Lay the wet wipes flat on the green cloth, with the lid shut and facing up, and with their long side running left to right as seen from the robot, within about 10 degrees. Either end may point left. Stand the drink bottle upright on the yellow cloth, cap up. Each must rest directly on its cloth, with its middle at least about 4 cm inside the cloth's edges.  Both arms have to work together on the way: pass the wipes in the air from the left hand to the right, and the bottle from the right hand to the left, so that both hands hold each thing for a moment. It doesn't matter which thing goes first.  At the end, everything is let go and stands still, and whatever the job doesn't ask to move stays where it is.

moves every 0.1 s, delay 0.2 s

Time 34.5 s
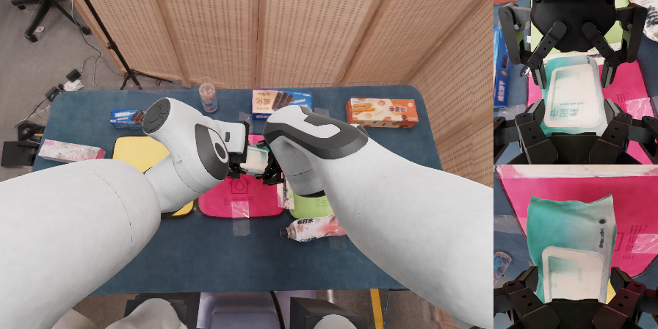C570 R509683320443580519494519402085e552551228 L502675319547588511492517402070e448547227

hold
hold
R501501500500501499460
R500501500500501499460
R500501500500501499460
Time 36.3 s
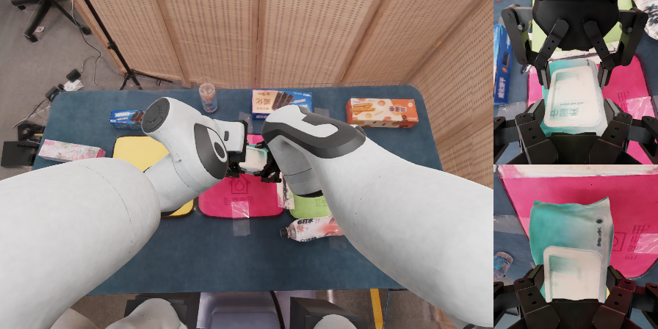C570 R509683320443580520493519402070e551552228 L501675319547588511493517402072e448547227

R501496500 L491495499
R501491502 L483493498
R505490502 L475481496498498501500
R510491501 L469470493497497501500
R525494499501500499490 L468464489493497487500
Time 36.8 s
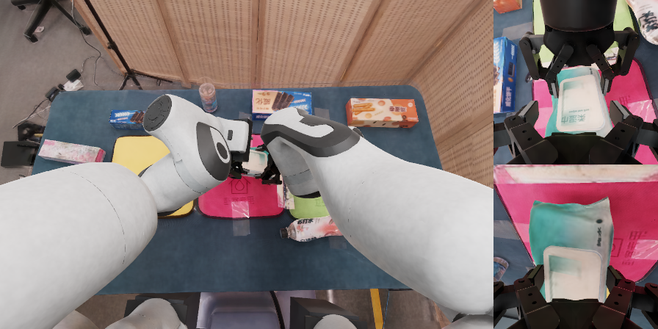C570 R509686319444581519493518402070e551552230 L503671320547587512489520403085e446547224

R537497497500500498490 L470463487490496473500
R553499494500501492490 L473470486489497463500
R562501491500501487490 L476477488489497460500
R567502488500501484490 L480482490490497459500
R567501487499502482490 L483485493490497460500
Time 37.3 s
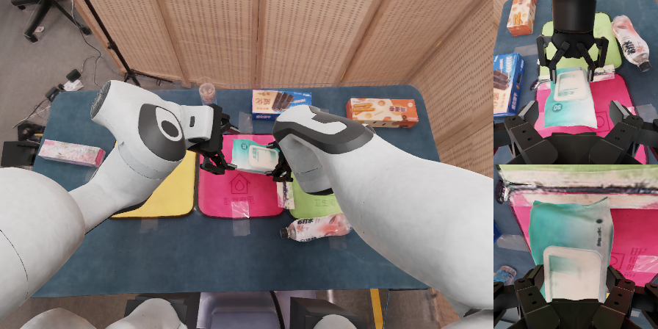C570 R520687322449584521494520402070e553552230 L495657317568573506494514401085e437545217

R566501486499503482490 L484488495490497460500
R566501486499504481490 L483492498489497461500
R566502486499504481490 L484498501491497471500
R566502486499504481490 L485503505494497482500
R563505487499504483490 L491507509496498491500
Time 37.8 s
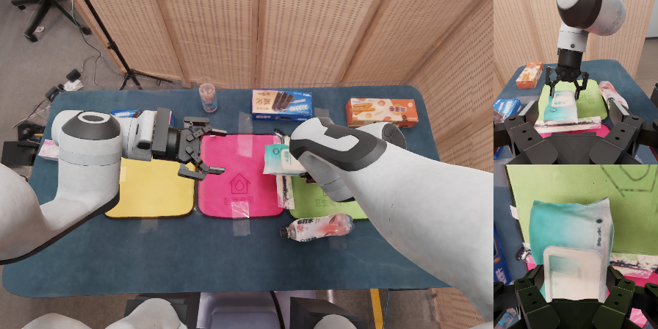C570 R546690321472593522499523403070e556551229 L490646311596529499498504400085e435546222

R560507487500505484490 L495507510497498496500
R550513489500504489490 L497508510498498498500
R542520490499503493490 L496510509498497499500
R527526493499502496490 L496511508498497499500
R516530495 L496511508498497500500
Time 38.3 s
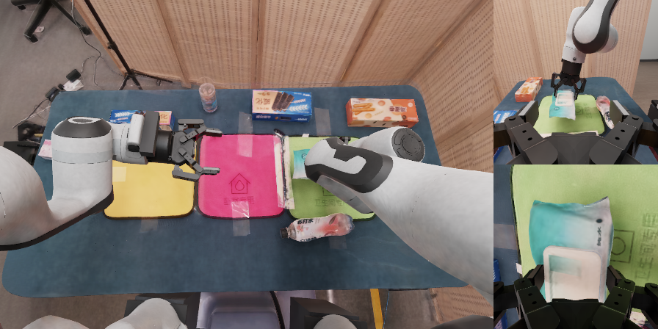C570 R569692319492597523501523403070e559551229 L488644311598518498498502400085e436547229

R506526499 L496511506498497500500
R501521502 L497508505
R500516504 L498504503
R501513504
R502510504
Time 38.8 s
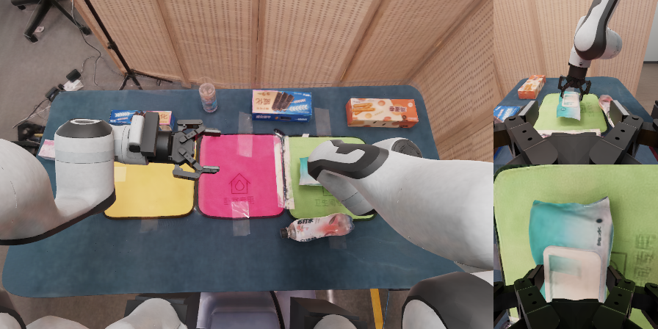C570 R574701317495597522500522403070e559554236 L487647312598517501501500400085e437548231

R503509503 L500497499
R503507503 L500498499
R503505503 L500498498
R502503502 L500498498
R502502502 L500498498
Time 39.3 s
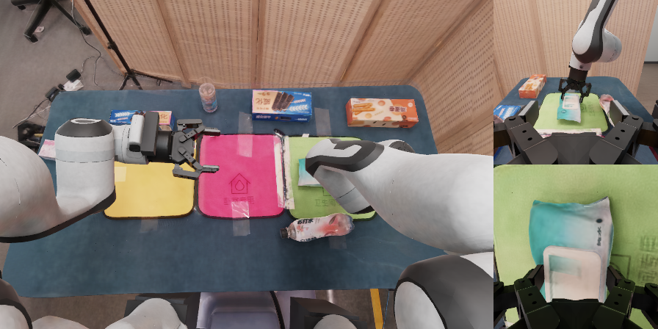C570 R574704317495597522500522403070e559556239 L487647313598517501501500400085e437548232

R502502502 L500498498
R502502501 L500498498
R501501501 L500498498
L500498498
L500499498
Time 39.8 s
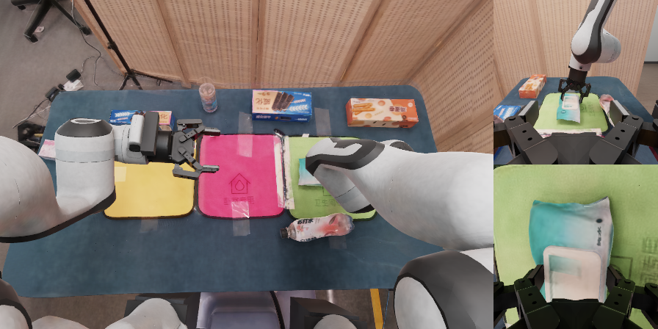C570 R574704318495597523500523403070e559557240 L487647313598517501501500400085e437548232

hold
hold
hold
hold
hold
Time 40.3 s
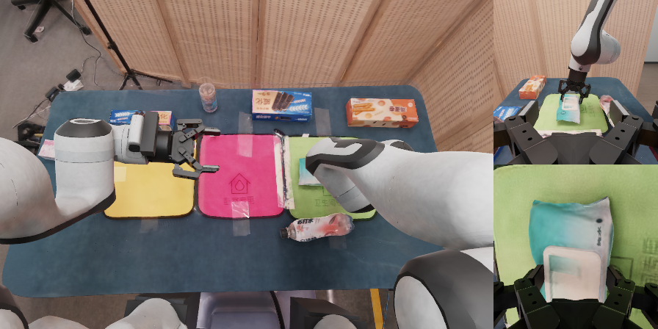C570 R575704318495597523500523403070e559557240 L487647313599517501501500400085e437548231

hold
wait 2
R500500500500500500515
R500500500500500500515
R500500500500500500515
R500500499500500500509
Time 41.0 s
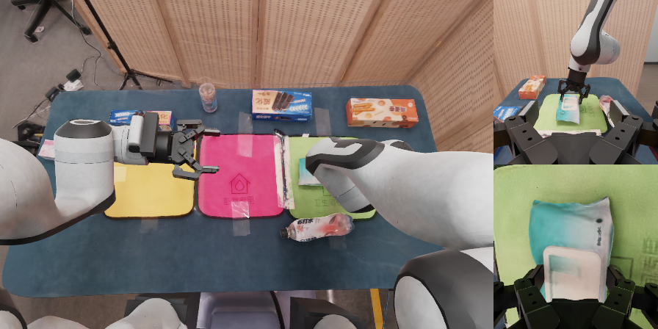C570 R575704318495597523500523403073e559557240 L487647312599517501501500400085e437548231

R500493497
R500486495
R500466493
R500447490
R492439478495500503500
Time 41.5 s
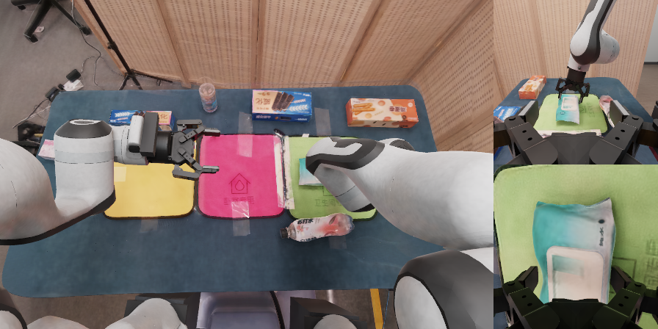C570 R575703319496597524501524403085e560556238 L487647312599517501501500400085e437548231

R487447468492500504500
R482446452486499503500
R474467432479496501500
R467484417473494499500
R464502412472494497500
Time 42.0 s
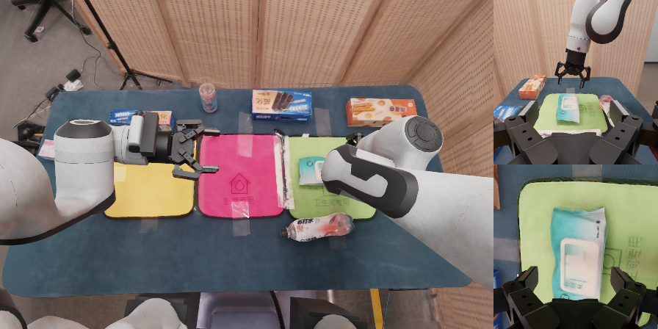C570 R575685316497599516505516401085e563548222 L487647312599517501501500400085e437548231

R465513414472493496500
R471517426477494495500
R477516436481495495500
R485511452487498496500
R490506462492499497500
